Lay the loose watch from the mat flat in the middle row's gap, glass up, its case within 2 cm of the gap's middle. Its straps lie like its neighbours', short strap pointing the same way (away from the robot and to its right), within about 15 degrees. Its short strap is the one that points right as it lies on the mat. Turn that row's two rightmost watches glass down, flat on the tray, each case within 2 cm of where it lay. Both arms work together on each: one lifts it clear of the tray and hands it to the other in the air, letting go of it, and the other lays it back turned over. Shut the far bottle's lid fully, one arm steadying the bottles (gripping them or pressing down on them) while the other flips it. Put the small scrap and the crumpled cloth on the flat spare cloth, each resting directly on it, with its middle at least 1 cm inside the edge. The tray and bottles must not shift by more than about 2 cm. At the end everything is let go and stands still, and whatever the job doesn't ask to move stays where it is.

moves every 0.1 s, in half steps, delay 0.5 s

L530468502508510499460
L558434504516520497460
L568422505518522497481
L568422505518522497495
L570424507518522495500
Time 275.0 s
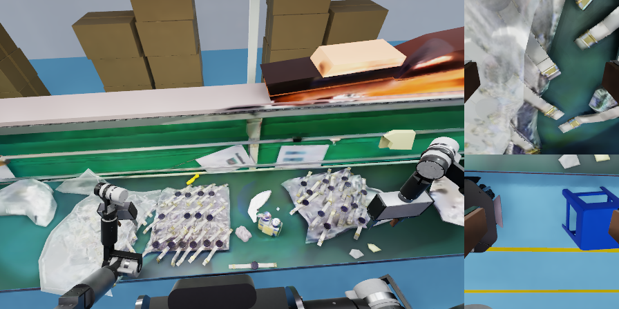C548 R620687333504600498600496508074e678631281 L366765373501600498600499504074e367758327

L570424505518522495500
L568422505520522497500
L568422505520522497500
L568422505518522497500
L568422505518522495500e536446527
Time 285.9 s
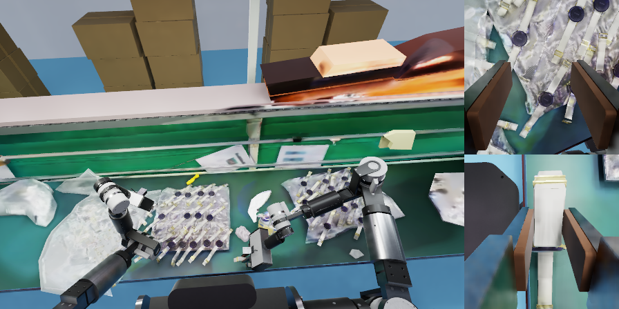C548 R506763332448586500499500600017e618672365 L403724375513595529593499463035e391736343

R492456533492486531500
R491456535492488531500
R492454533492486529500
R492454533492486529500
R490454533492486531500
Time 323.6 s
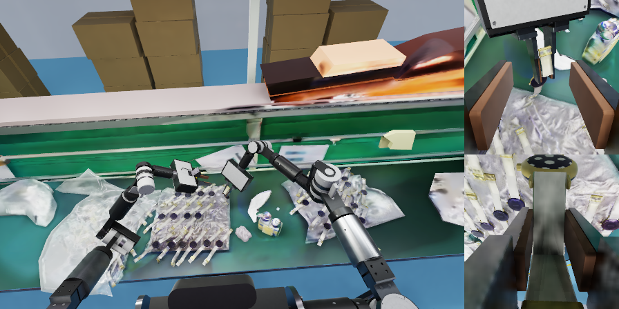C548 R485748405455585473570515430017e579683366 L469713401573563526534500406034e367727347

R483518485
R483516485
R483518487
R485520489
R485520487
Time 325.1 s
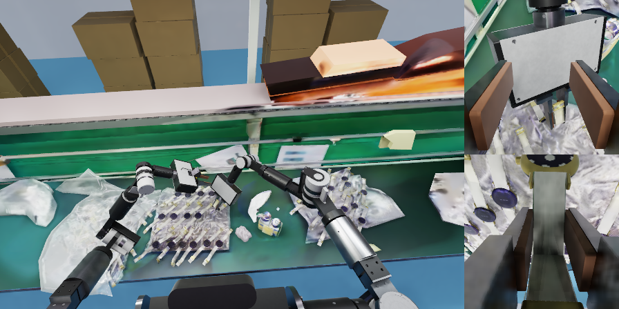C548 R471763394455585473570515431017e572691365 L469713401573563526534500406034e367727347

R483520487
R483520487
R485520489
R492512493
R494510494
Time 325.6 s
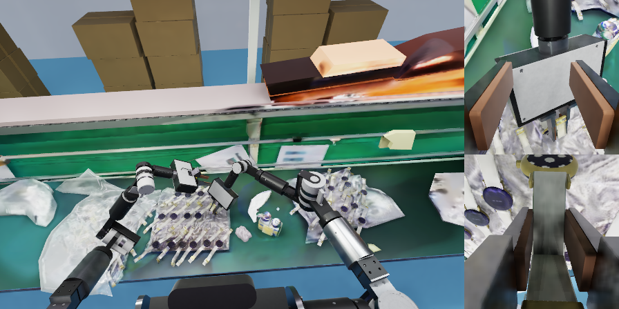C548 R467768391455585474570515431017e570695364 L469713401573563526534500406034e367727347

R490514493
R488516493
R492514493
R492512493
R492510493
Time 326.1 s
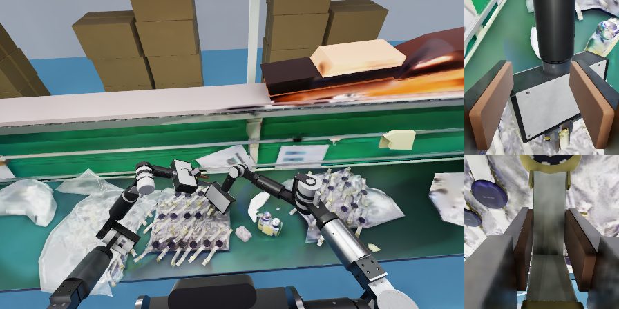C548 R463772389455585473570515431017e567698363 L469713401573563526534500406034e367727347

R492510493
R494510496e494516496
R494508496e494516496
R492506495
R496506496
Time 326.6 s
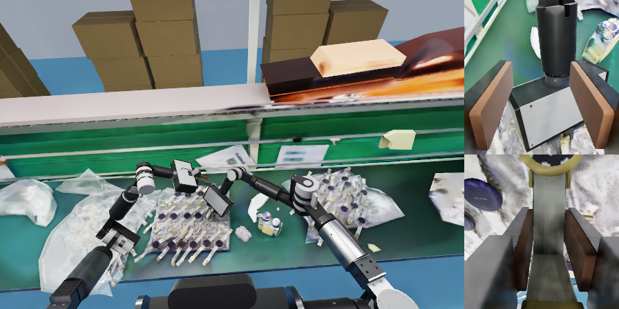C548 R461775387455585473570515431017e565700362 L469713401573563526534500406034e367727347

R496506496
R496506498
R496504498
R496504498
R498504498
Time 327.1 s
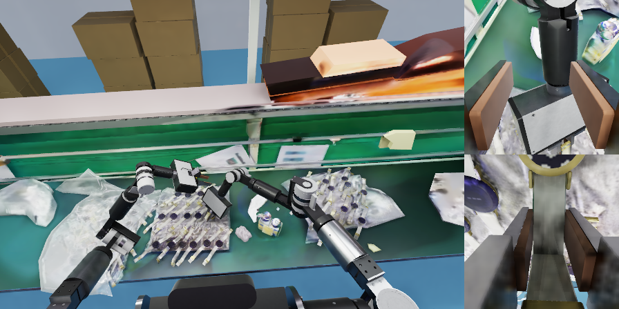C548 R460778386455585473570515431017e564702361 L469713401573563526534500406034e367727347

R498504498
R498504498
R496504498
R496504498
R498504498e498514498
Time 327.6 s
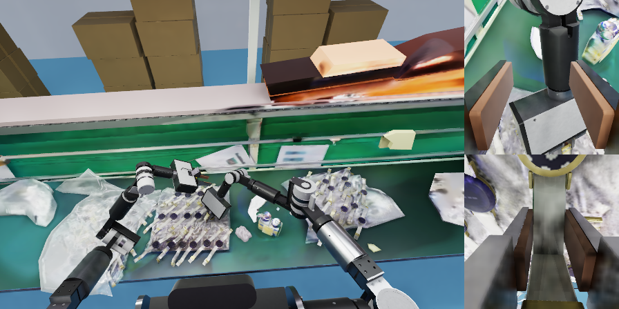C548 R459779385455585473570515430017e563703361 L469713401573563526534500406034e367727347

R498504498e498516498
R496504498
R498504498
R498502498
hold
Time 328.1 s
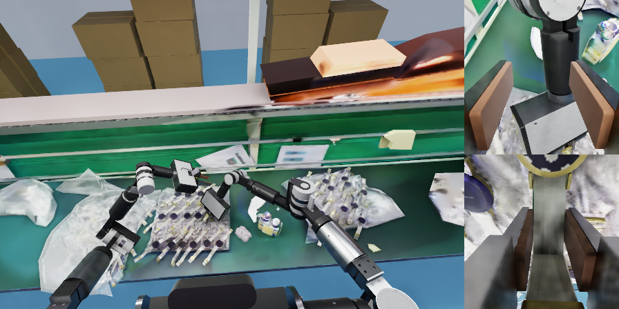C548 R458780385455585473570515431017e562704361 L469713401573563526534500406034e367727347

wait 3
R500500500500500500520
R500500500500500500520
R500500500500500500508
hold
R512472507
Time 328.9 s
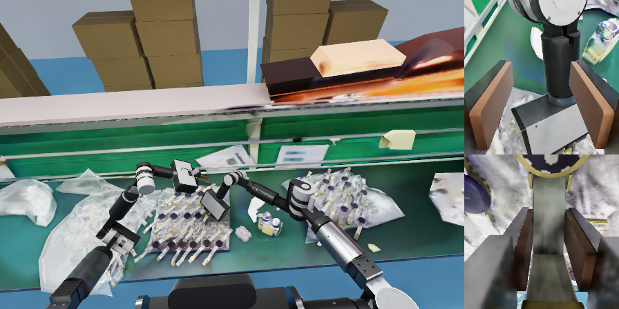C548 R457780384455585473570515431017e562706360 L469713401573563526534500406034e367727347

R523444514
R531424520
R534414523
R519448513
R504486504
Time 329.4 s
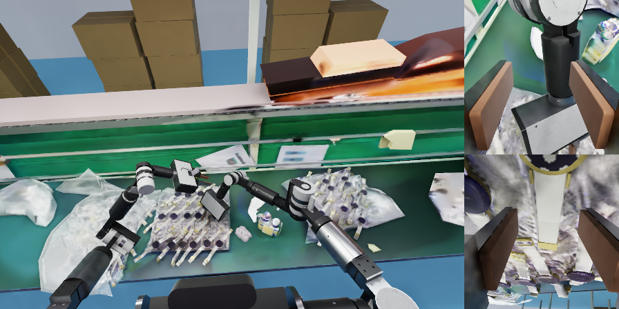C548 R458779384455585473570515431036e563705361 L469713401573563526534500406034e367727347

hold
hold
hold
R500492502496502504500e506506500
R497472510483512515500e524522506
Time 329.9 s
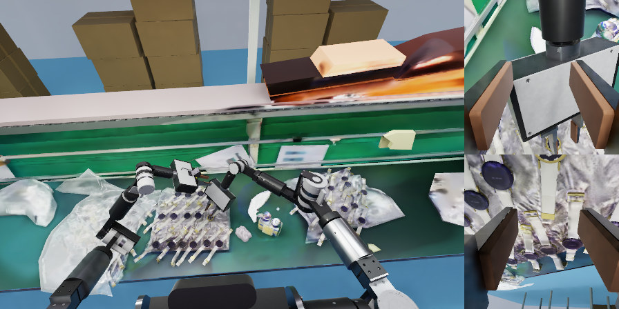C548 R464764388455585473570515431036e569697364 L469713401573563526534500406034e367727347

R500444526470524528500e545542509
R515420547461532537500e565556511
R535406571457538543500e576562508
R556402590459538543500e578562504
R573412596465534540500e570554499
R572432583474528532500e560544496
R550460554485518519500e538528497
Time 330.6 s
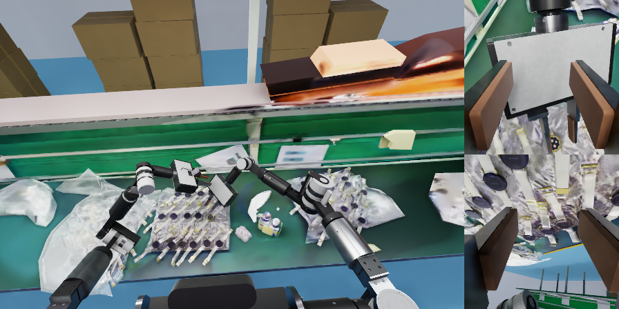C548 R464755392439572467559513420036e576702365 L469713401573563526534500406034e367727347

R521486520495506508500e516512497
R504498502
hold
hold
hold
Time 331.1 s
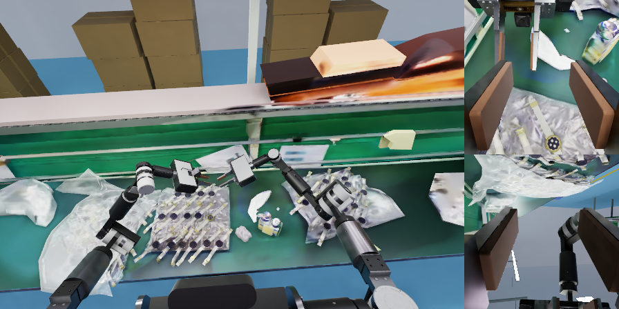C548 R479732413411536472530500404036e592715365 L469713401573563526534500406034e367727347

L501514510498498504500e510502501
L500550534489488511500e532508500
L496596556480476523500e560516498
L492634558473470534500e587520496
L489656543467466542500e601520491
L483660519465466546500e605518486
L479646490468470548500e602514481
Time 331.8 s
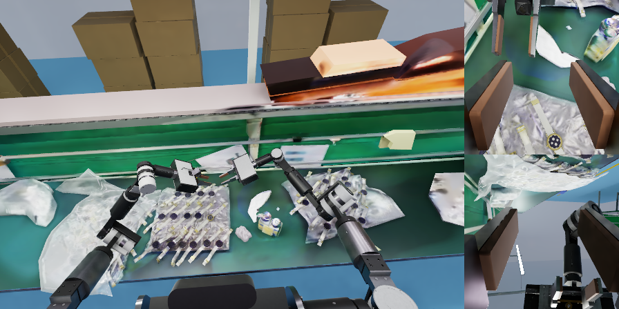C548 R480731415410534473528500404036e594717365 L468717404571566527536499407034e370727347

L480620472473474544500e590510481
L484584467479482535500e570506481
L490546475488490521500e543502487
L499516490495496508500e516500495
hold
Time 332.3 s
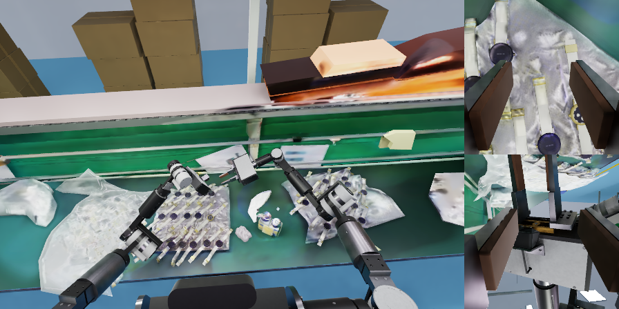C548 R480731415410534473528500404036e594717365 L463755414533592520564494423034e392731346

hold
hold
hold
L504526504498500502500e506498498
L511576511494502506500e516498497
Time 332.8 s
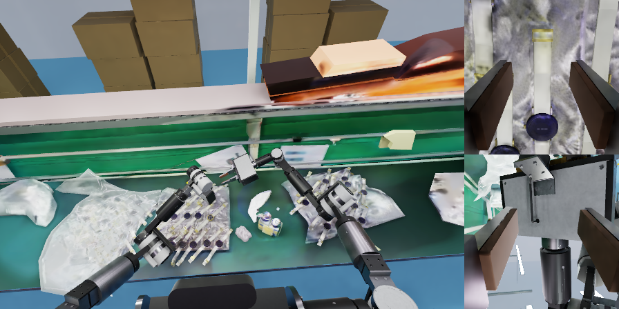C548 R480731415410534473528500404036e594717365 L460770409509599510573500432034e406733342

L512584507491504507500e518496495
L504540500496502504500e510498499
L500508500
hold
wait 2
L498502500500500500495
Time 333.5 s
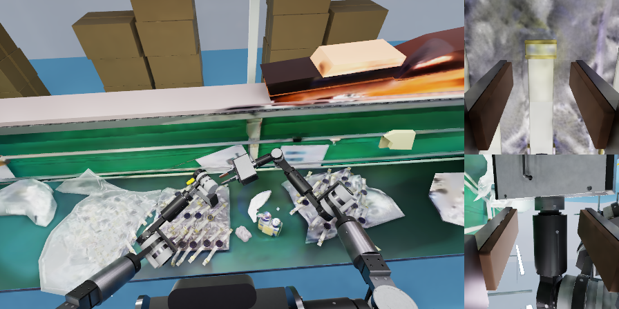C548 R480731415410534473528500404036e594717365 L462783410506600506573500431034e408732342

L498502502500500500495
L500504502500500500491e481486513
L500504500500500500492e475484516
L494502502
L498504500
L500504500
L500504500e479482513
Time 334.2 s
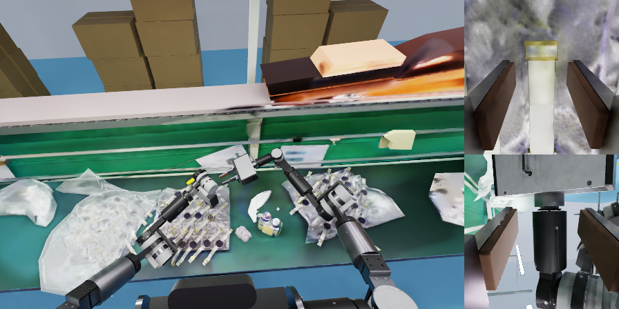C548 R480731415410534473528500404036e594717365 L462784410507600506573500431029e408732342

L500504500e475478516
L494502504
L498504502
L500504500
L500504500
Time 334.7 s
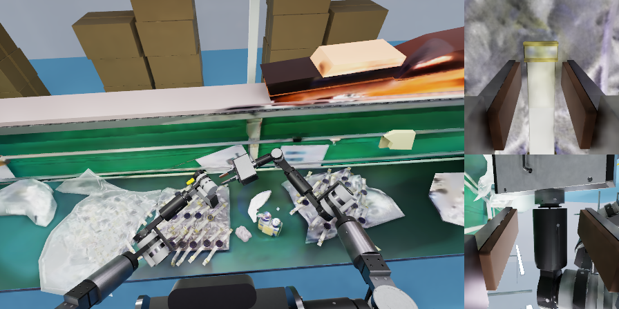C548 R480731415410534473528500404036e594717365 L462785410507600506573500431024e404731344

L500500500
hold
hold
L498498500
L498496500
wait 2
L500502500
hold
L500502500
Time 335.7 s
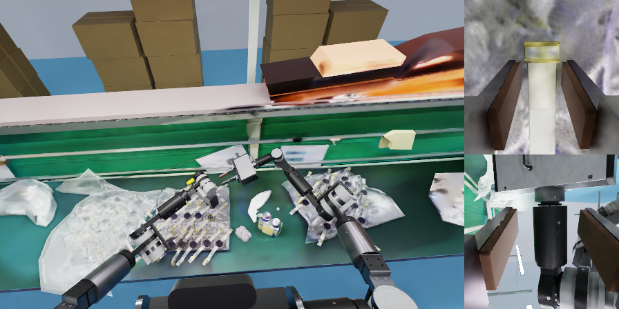C548 R480731415410534473528500404036e594717365 L462785410506600507573500431024e401728345

hold
Le492494505
Le492494505
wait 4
L500500500500500500495
L500500500500500500495
L500500500500500500489
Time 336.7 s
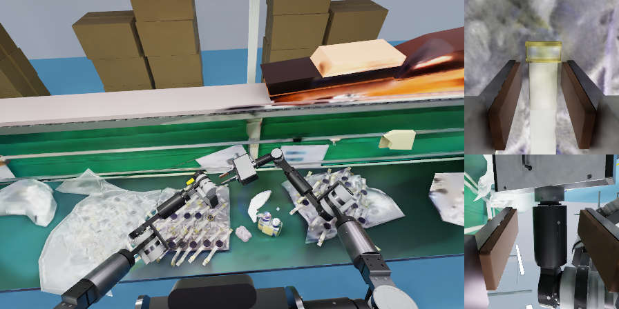C548 R480731415410534473528500404036e594717365 L461785410506600507573500431024e400728346

L500500500500500500495
L500500500500500500491
L500500500500500500495
L500500500500500500492
L500500500500500500495
L500500500500500500495
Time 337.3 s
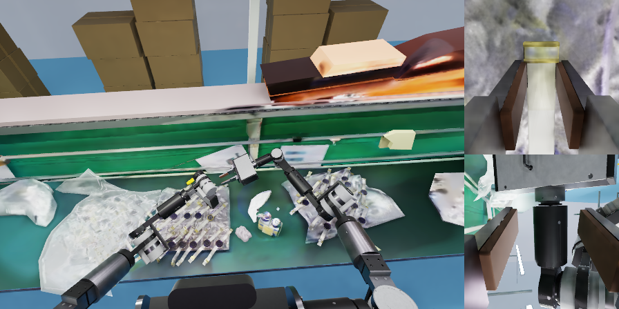C548 R480731415410534473528500404036e594717365 L462785410506600506573500431017e400728346

L500500500500500500495
L500500500500500500505
hold
hold
L500458500513500489500
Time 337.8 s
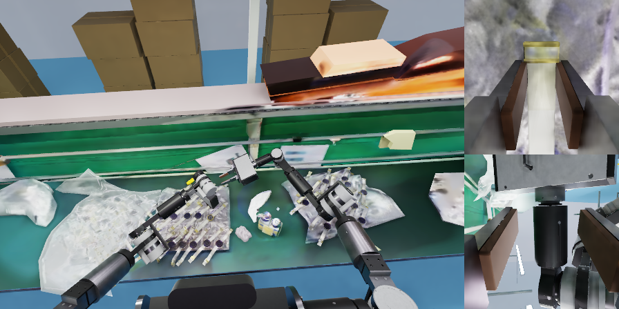C548 R480731415410534473528500404036e594717365 L462785410506600506573500431017e400728346

L502416502524500478500
L498418502526500474500
L500426502528500474500
L500430502526500476500
L500430500526500476500e445526488
L500432500526500474500e445528484
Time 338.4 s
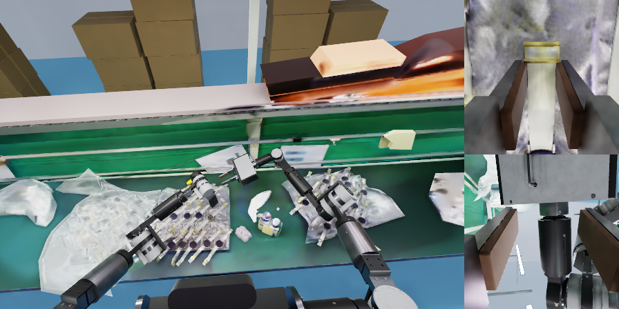C548 R480731415410534473528500404036e594717365 L462778410512598513573500431017e395731345

L498434498526500474500
L500444498518516479500
L500456496509530487500
L498454498509532489500
L500454496509534489500
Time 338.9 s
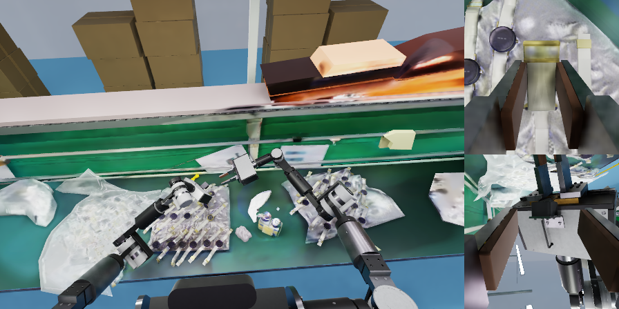C548 R480731415410534473528500404036e594717365 L463757411535586537573500431017e380739343

L500456496507534486500
L498456498507532486500
L498454496507532488500
L500454496507534486500
L500474500505518492500
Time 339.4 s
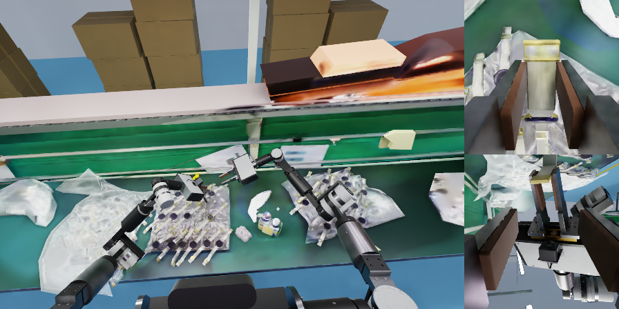C548 R480731415410534473528500404036e594717365 L463743410557573538556499417017e369741341

L498492500
L500498498
hold
hold
hold
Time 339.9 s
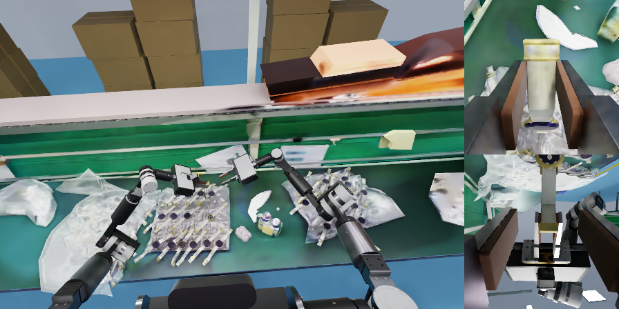C548 R480731415410534473528500404036e594717365 L463732409574563522529500404017e364737342

hold
hold
R451518488e466508496
R358552462e399518483
R342558446e387518478
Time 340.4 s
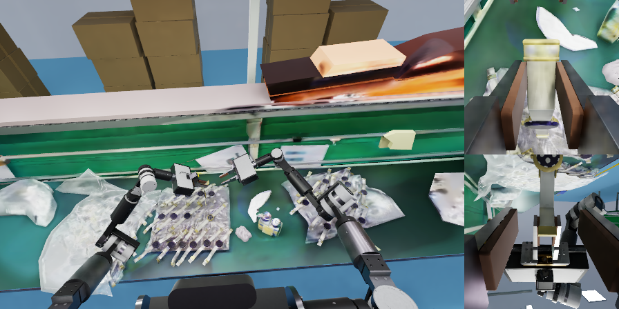C548 R480731415410534473528500404036e593717365 L463732409574563522528500404017e364736343

R420528464e447508486
R485506491
hold
hold
hold
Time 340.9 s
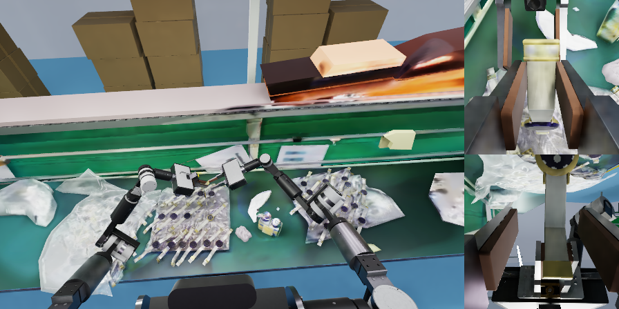C548 R462738410410534474528500404036e583718363 L463731409574563522528500404017e364736343

hold
hold
R500500500500500500495
R500500500500500500495
R500500500500500500489
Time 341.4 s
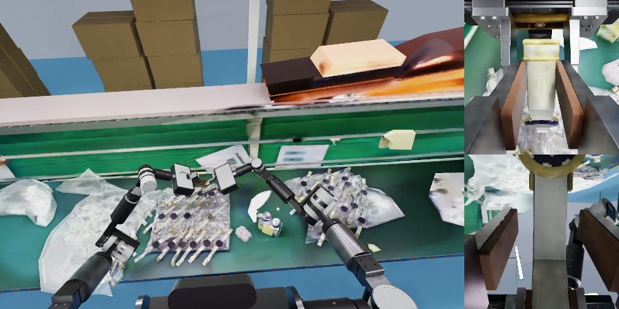C548 R456740407410534473529500404036e577719362 L463731409574563522528500404017e364736343

R500500500500500500489
R500500500500500500489
R500500500500500500489
R500500500500500500490
R500500500500500500491
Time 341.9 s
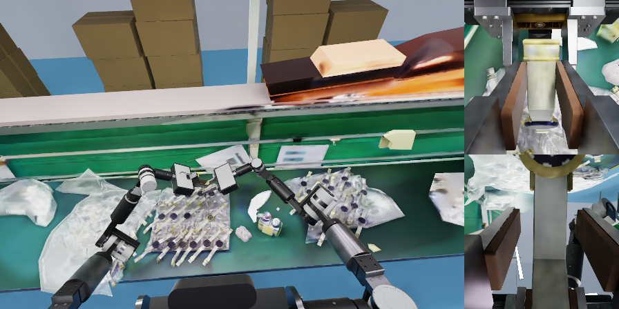C548 R456740407410534473529500404031e577719362 L463731409574563522528500404017e364736343

R500500500500500500495
R500500500500500500495
R500500500500500500495
R500500500500500500505
hold
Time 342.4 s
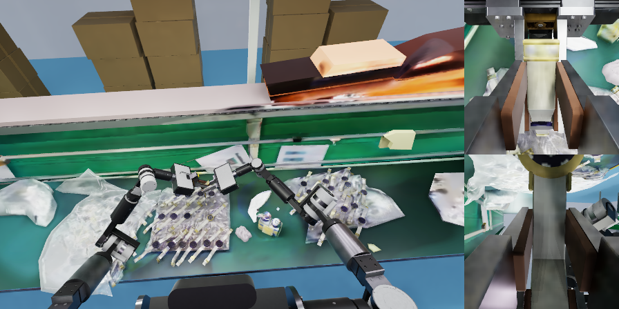C548 R456740407410534473529500404017e577719362 L463731409574563522528500404017e364736343

hold
hold
hold
L500500500500500500518
L500500500500500500518
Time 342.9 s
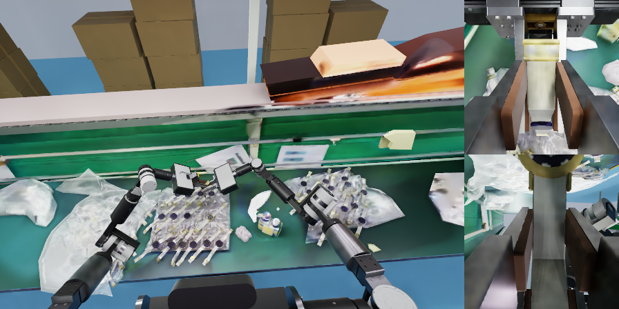C548 R456740407410534473529500404017e577719362 L463731409574563522528500404017e364736343

L500500500500500500507
hold
hold
hold
hold
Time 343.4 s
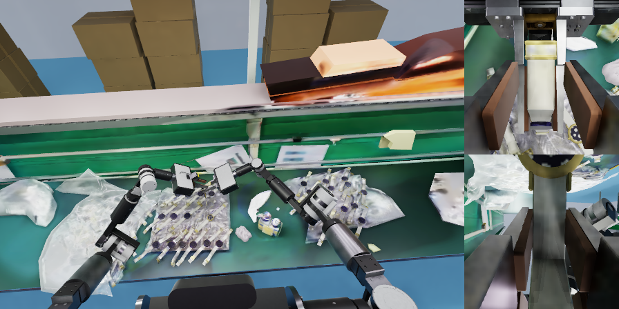C548 R456740407410534473529500404017e577719362 L463731409574563522528500404031e364736343

hold
L484480495
L467460490
L453440489
L443430486
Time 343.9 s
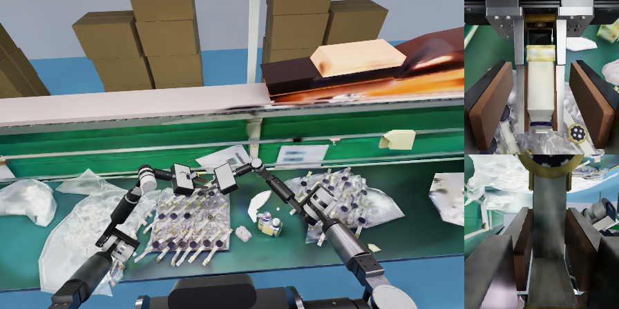C548 R456740407410534473529500404017e577719362 L463731409574563522528500404034e363736343

L441426486
L441426486
L441426484
L441428484
L467458492e494482504
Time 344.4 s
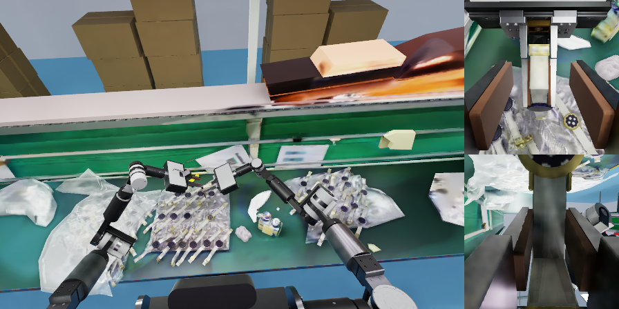C548 R456740407410534473529500404017e577719362 L455722407574563522528500404034e359731344

L492488499e510500503
hold
hold
hold
hold
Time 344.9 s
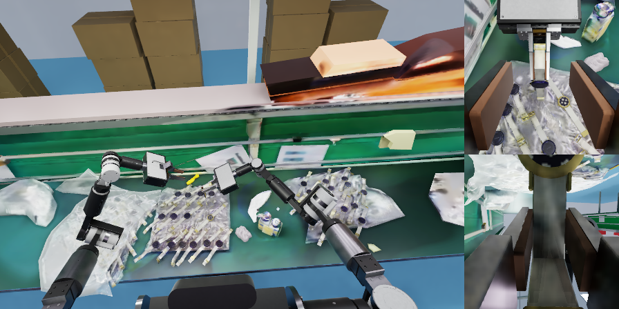C548 R456740407410534473529500404017e577719362 L440704402574563522528500404034e350721345

hold
R512504499511496491500
R524508498519490483500
R520504499515492487500
R518504501517492487500
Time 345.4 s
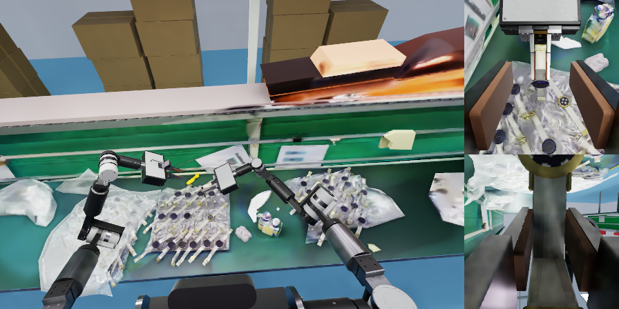C548 R456740407410534473529500404017e577719362 L439703402574563522528500404034e351721345

R524508498521488482500
R518504499517492487500
R518502499517492487500
R526508498521488482500
R518504499517492487500
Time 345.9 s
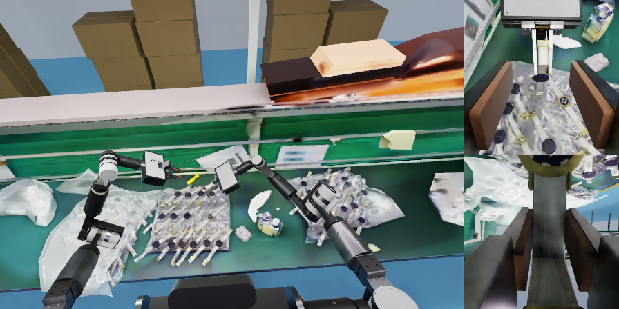C548 R460742407415545473534508406017e578714364 L439703402574563522528500404034e351721345

R518504499517492487500
R526508498521488482500
R518504499517490487500
R518504499517492487500
R524508498523488482500
